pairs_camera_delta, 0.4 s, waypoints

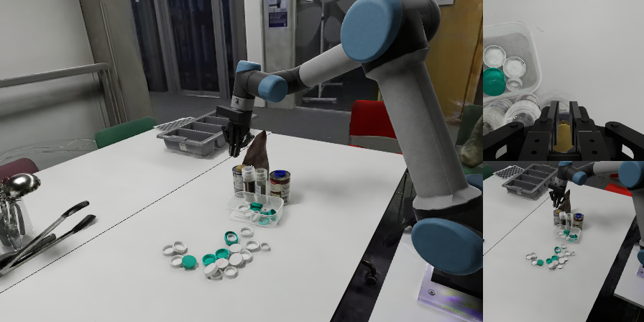R -25 -34 1097, -17 92 36, -80 -34 49, 11. Camera 617, -6 -91 -41

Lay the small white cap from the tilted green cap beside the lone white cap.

position x=+0 y=+145 z=-64 rotation rx=-5.8 ry=+1.5 rz=+20.8 grip=+1
